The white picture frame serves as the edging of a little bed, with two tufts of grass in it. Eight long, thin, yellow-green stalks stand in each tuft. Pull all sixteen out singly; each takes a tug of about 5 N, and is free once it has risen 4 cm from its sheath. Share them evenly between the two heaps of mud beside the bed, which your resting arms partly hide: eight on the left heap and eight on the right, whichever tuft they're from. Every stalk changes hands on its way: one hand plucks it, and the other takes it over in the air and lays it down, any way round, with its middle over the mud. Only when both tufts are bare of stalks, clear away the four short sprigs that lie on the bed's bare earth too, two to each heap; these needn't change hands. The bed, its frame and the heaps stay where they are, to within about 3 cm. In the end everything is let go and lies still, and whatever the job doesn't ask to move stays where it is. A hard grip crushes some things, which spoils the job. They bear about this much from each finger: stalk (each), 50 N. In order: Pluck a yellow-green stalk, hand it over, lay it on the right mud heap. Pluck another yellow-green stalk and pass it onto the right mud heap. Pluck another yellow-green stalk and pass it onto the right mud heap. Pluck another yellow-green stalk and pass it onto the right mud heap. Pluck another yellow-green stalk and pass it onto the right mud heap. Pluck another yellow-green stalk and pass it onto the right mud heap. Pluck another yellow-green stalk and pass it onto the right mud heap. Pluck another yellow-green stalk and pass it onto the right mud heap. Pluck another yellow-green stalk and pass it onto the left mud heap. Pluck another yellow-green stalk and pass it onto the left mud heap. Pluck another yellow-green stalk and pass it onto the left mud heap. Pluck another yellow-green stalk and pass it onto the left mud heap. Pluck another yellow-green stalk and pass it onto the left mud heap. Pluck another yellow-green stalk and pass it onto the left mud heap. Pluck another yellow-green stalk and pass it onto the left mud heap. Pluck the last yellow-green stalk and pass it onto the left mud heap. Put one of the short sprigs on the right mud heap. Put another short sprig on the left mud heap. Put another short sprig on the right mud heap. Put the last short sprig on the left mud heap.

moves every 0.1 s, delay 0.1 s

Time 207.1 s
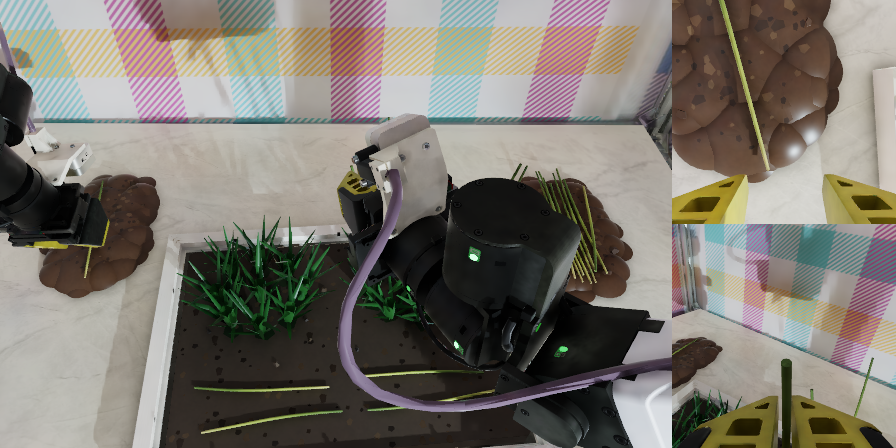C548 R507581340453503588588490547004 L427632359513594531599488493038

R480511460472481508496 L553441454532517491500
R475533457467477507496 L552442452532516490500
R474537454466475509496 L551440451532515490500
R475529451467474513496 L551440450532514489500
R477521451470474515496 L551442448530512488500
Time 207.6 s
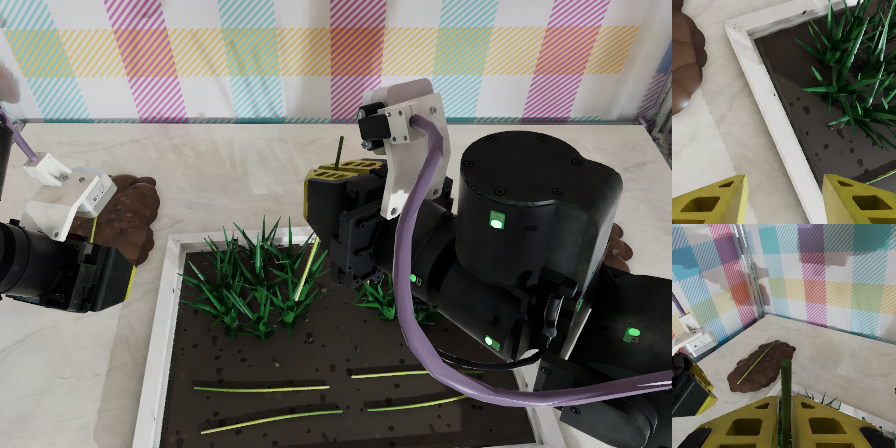C548 R498576327433515573574522563004 L448617333532581549593483467038

R478518451472475516496 L550445445528511487500
R482519457476479512496 L547447444527509487500
R487521463480482509496 L542450445526507486500
R493516474488488505496 L536453450524503486500
R498512482494492502496 L530455456523499485500
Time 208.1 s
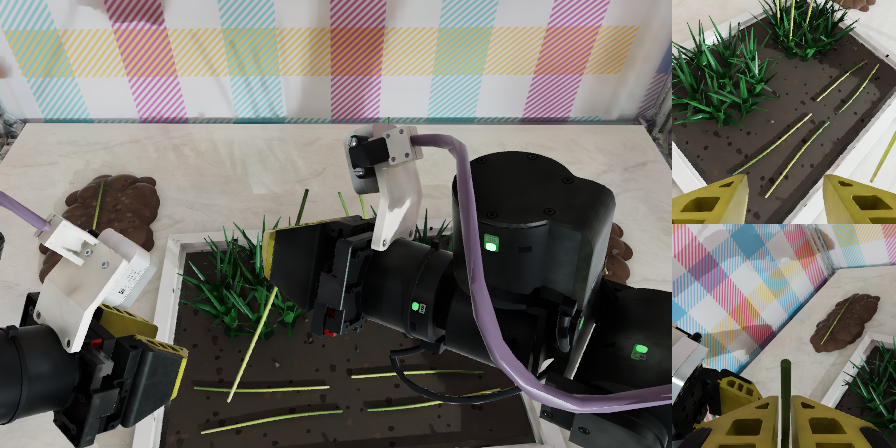C548 R491580315416520550552555565004 L473602304558561555575486436038

R500507487498494501496 L519457473520493485500
R502506490501496500496 L509461488517488485500
R502506491502497499496 L496465508512483484500
R503506492502497499496 L492469516509484485500
R502504493502497499496 L491472517506487486500
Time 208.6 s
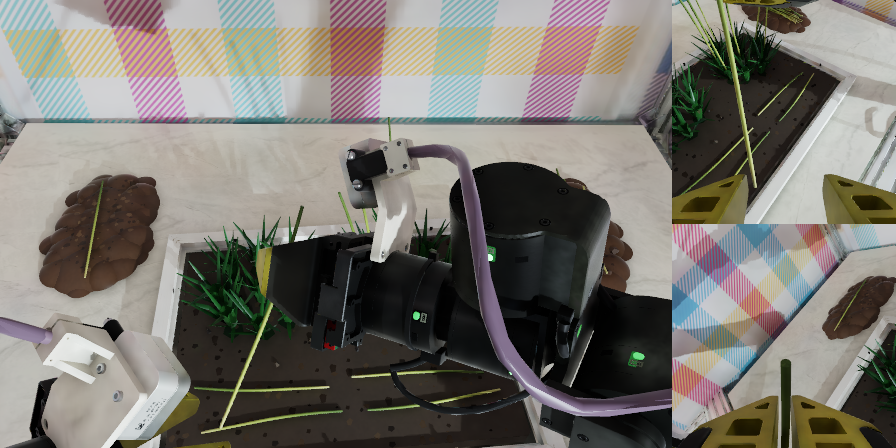C548 R490582312413522545548560564004 L484596288566549558568495427038

R502499496503498500496 L493474514505490486500
R501497498 L494475511505491486500
L495475510504492486500
L496479508504494488500
L498484505503496491500
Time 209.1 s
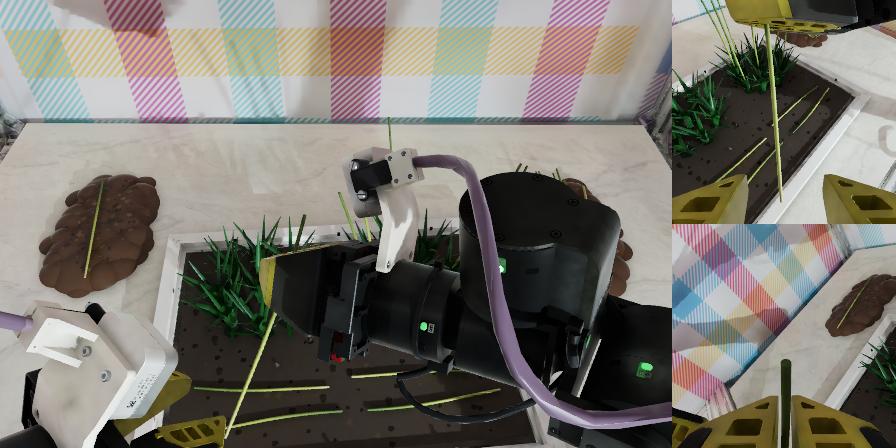C548 R491582311412520544546559566004 L483593290564544563572494431038

L499490503502498494500
L500495501
hold
L500502499
L500502499
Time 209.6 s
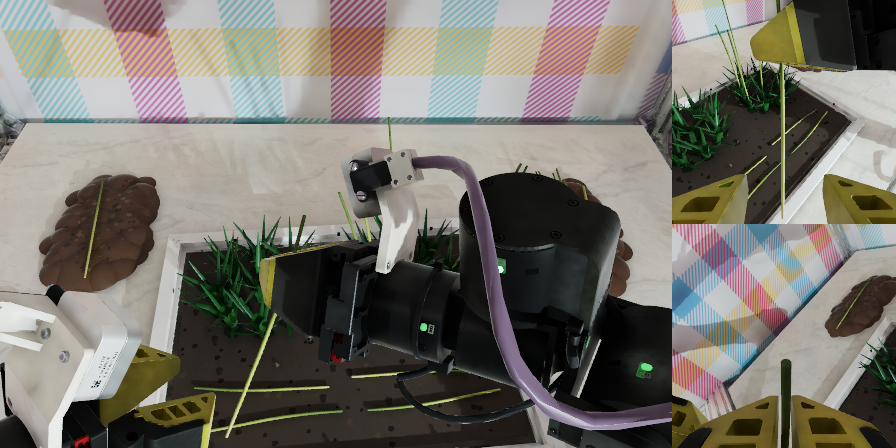C548 R491582311412520544547558567004 L482589292565537566574489433038

L500502499
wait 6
L509506509
L517510518
L526513524501501501500
L533512523502504500500
L534506519503506498500
L531500518504506496500
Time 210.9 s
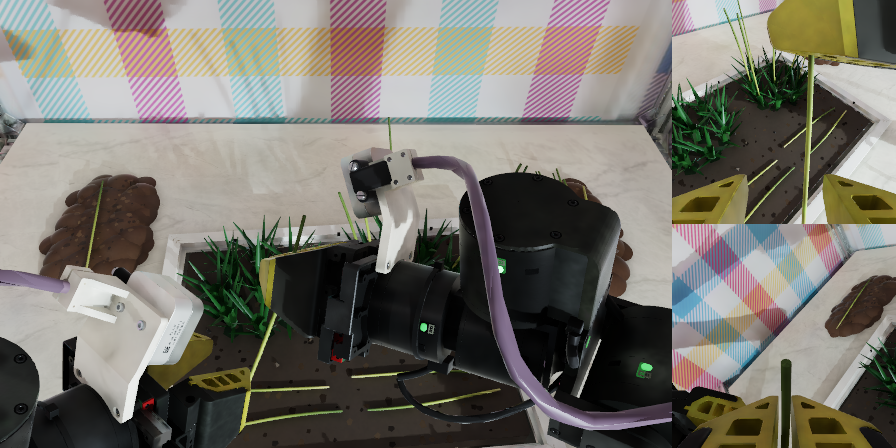C548 R491582311412520544547558567004 L487596300560541568578491438038

L527495514504506496500
L524495511504505496500
L517494506504505497500
L512492502504504497500
L508493500503503498500
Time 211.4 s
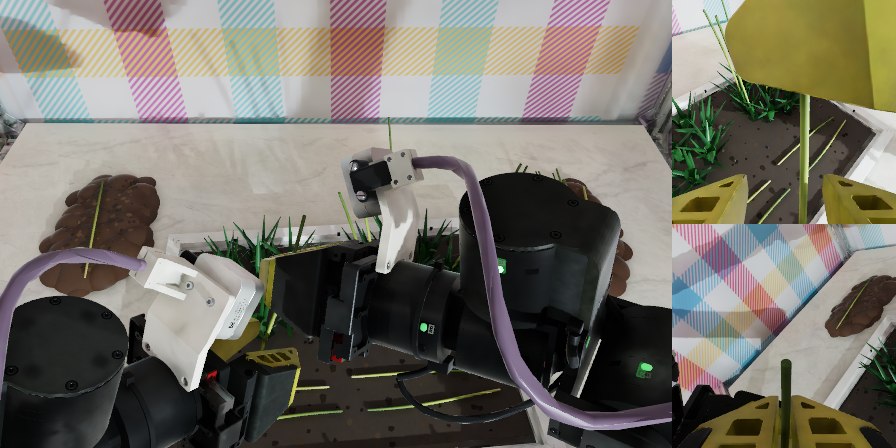C548 R491582311412520544547558567004 L494598306562540567576490435038

L506496500502503499500
L506498499502503500500
L505498499
L504499500
L503500500
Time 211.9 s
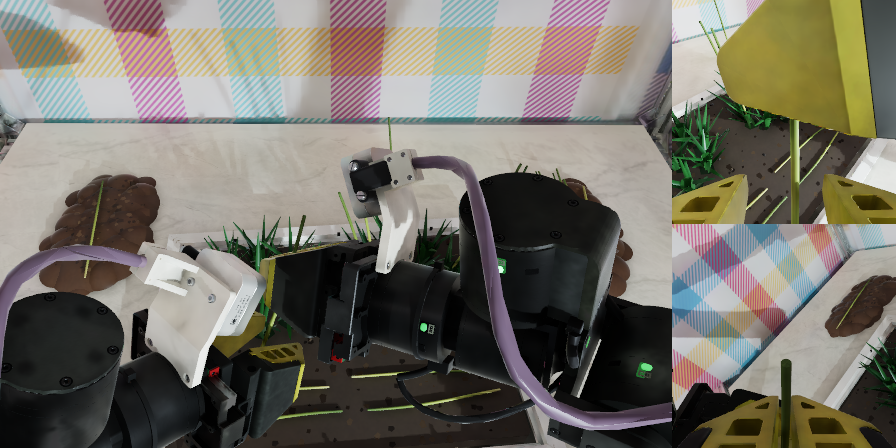C548 R491582311412520544547558567004 L495597306564538567575491434038

L502500500
hold
hold
hold
L500500500499499500491
